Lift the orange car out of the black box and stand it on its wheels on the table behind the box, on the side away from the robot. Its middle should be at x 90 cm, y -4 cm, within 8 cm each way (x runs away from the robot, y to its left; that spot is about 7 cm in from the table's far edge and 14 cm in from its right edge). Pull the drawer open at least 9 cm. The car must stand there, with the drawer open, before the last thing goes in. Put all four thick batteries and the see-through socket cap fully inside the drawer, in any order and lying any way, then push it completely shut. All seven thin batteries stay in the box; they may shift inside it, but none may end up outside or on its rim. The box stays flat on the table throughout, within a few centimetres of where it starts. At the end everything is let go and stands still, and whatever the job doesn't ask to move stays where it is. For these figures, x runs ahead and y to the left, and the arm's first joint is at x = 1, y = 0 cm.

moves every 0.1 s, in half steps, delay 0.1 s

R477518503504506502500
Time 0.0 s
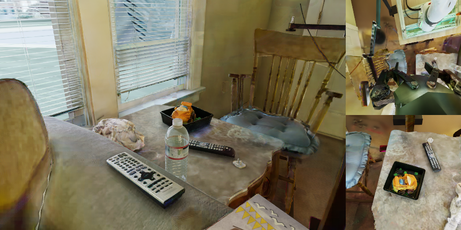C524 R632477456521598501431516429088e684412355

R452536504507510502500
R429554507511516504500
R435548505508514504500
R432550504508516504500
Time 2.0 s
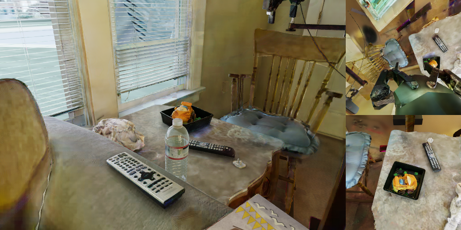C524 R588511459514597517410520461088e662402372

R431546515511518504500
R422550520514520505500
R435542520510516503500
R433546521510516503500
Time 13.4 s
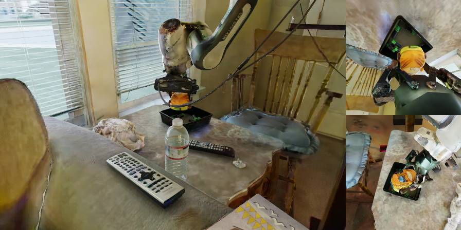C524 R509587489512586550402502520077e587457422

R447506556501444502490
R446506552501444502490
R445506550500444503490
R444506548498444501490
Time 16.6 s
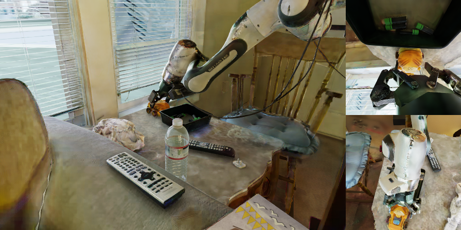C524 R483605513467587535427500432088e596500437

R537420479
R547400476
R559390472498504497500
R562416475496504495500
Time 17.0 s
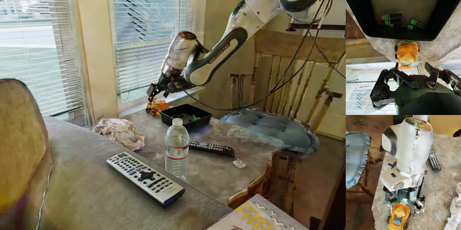C524 R482595511465587536427499431088e595490438

R563448479496504495500
R558478483496504495500
R552496485
R544500489
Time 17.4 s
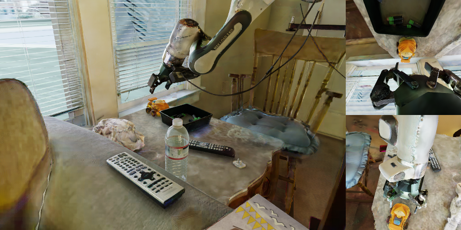C524 R485587509467587536427500432088e595477439

R538498493
R534498492
R531506484
R525518473494500495500
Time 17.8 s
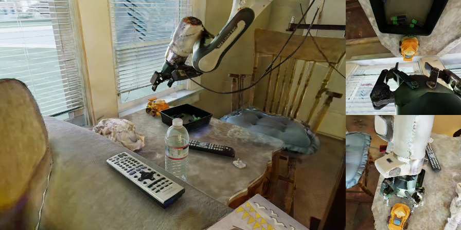C524 R487584512466586537426500433088e597474440

R517528469494498495500
R509526475
R502518486
R496508495
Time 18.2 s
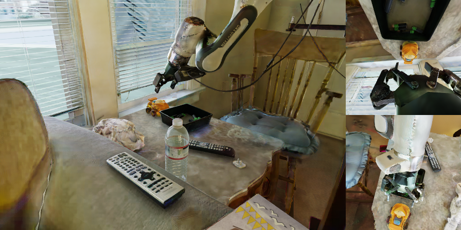C524 R490586508468588535426500433088e597471440

R493502501
R492500503
R492500503
R492500503
R494500505
R495500506
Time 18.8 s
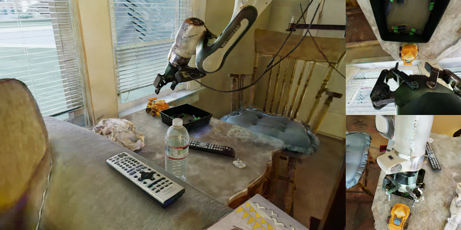C524 R490586508468588535426500433088e597471440

R496502505
R498504504
R498506504
R498506501
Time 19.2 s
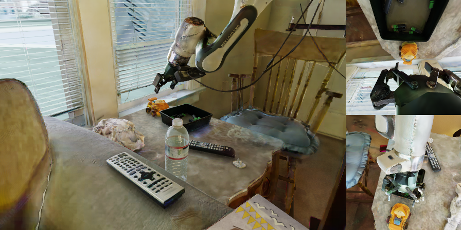C524 R490586508468588535426500433088e597471440

R498506501
R498504501
hold
hold
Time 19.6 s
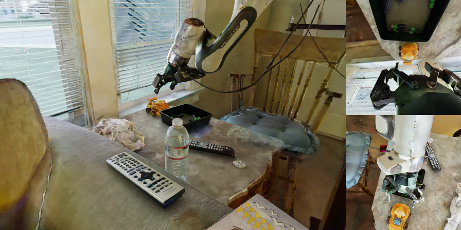C524 R490587508467588535426499432088e597472440

hold
hold
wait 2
R504506495500500497500e500500500
R509518485495498491500e502504503
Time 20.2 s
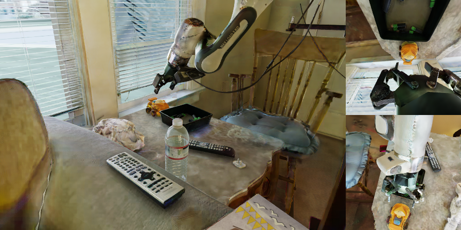C524 R489587508467588535426500432088e597472440

R515534471492494483500e509510511
R521544456486490475500e516518518
R526546445481486472500e522526526
R530536444478482469500e529530531
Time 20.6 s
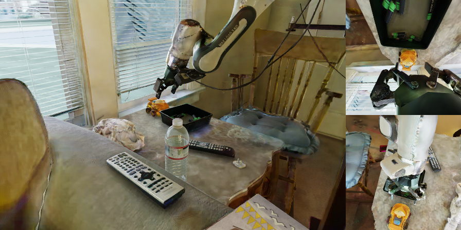C524 R493593502478594527429503430088e599474442

R532520447477480470500e534532534
R534502456475478471500e537532535
R534484466475478474500e538530533
R534470479476478478500e538526529
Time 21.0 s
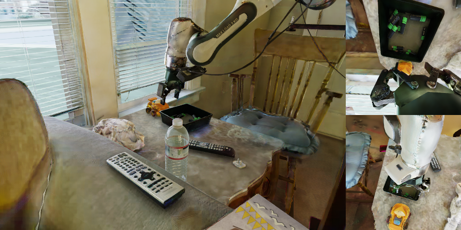C524 R499593493492599511438504422088e604477447

R531464488479480483500e532522526
R526468495484484489500e527518519
R518480497489488493500e517516512
R506494495496492495500e506512505
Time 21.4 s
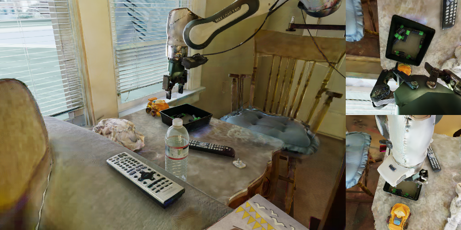C524 R503587492499600500444499417088e609479451

R499504493
R494508492
R494508492
R495504496506498498500
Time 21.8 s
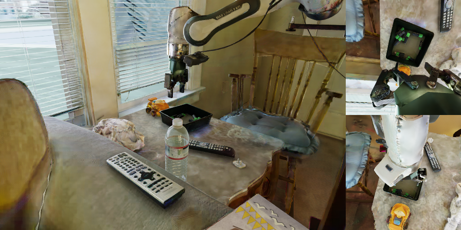C524 R505587492499600497445497416088e610480452

R494502499506498498500
R495500496
R495500496
R498500497
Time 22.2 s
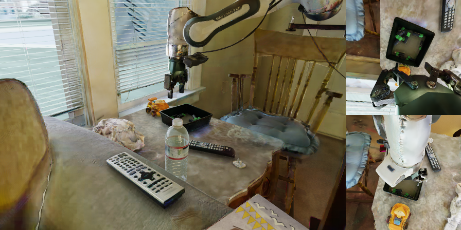C524 R504587492500600498447499415088e610481451

hold
hold
R502500503
R502500503
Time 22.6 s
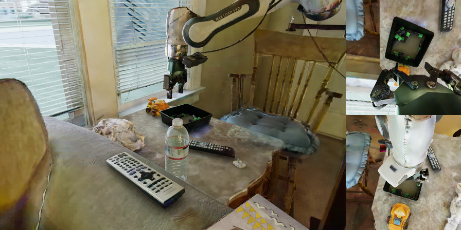C524 R504587491500600499447499415088e610481451

hold
hold
R521502478504490495460
R540506457508480491460
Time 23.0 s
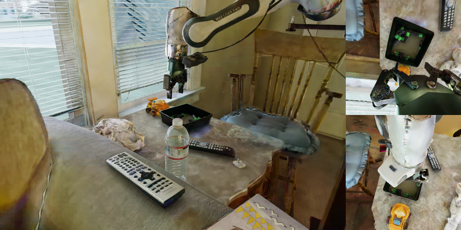C524 R504587491500600499446500416087e610480451

R555506437510472487460
R571502425512468486460
R580496423512466486460
R584492425512466486461
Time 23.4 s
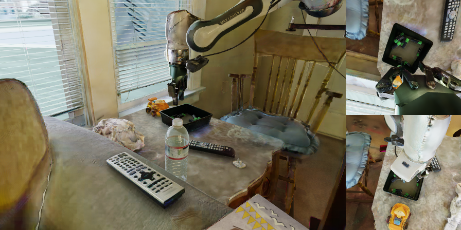C524 R509590482507600505459507409045e612476452

R588492424512466486471
R588492421512466486481
R585492424513466487490
R584492422513466487500
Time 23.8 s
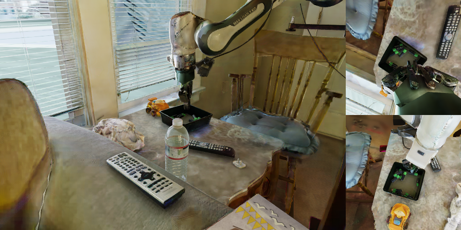C524 R517591473513599511473514405016e614470453

R586492421513464487500
R582490424511466489500
R584490422510464487500
R584490422510464487500
